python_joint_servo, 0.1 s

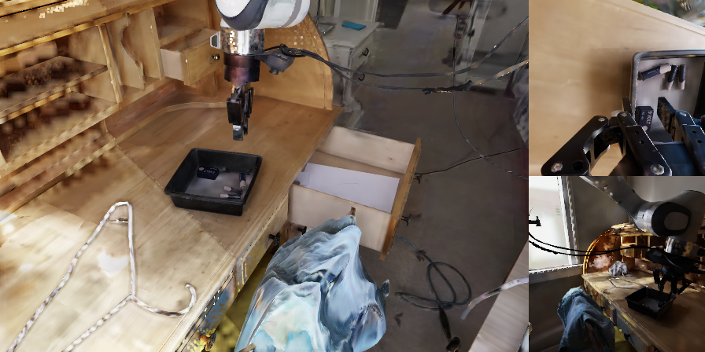R joints 2 41 6 -84 8 121 -29, 683 126 101, -11 19 -98, -53 82 21, 34. Camera 148 613 525, 55 -58 -60, -73 -69 0
arm.servo_j([0.034, 0.710, 0.108, -1.474, 0.147, 2.111, -0.508])
arm.gripper.move(0.034)

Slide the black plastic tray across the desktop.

arm.servo_j([0.071, 0.765, 0.086, -1.408, 0.111, 2.111, -0.452])
arm.gripper.move(0.035)
